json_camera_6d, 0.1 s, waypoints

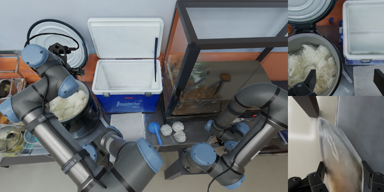R 574 349 1231, -20 48 86, -17 -88 45, 59. L -372 -112 794, -6 6 100, 100 0 6, 88. Camera 1234, 2 -54 -84
{"right": {"position": [0.574, 0.349, 1.231], "rotation": [-0.965, 0.059, -0.255, -0.172, -0.877, 0.448], "gripper": 0.059}, "left": {"position": [-0.372, -0.112, 0.794], "rotation": [-0.003, -0.998, 0.055, 0.998, 0.000, 0.062], "gripper": 0.088}}

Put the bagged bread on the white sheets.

{"right": {"position": [0.575, 0.350, 1.228], "rotation": [-0.944, 0.130, -0.303, -0.248, -0.886, 0.393], "gripper": 0.059}, "left": {"position": [-0.372, -0.112, 0.794], "rotation": [-0.003, -0.998, 0.055, 0.998, 0.000, 0.062], "gripper": 0.088}}
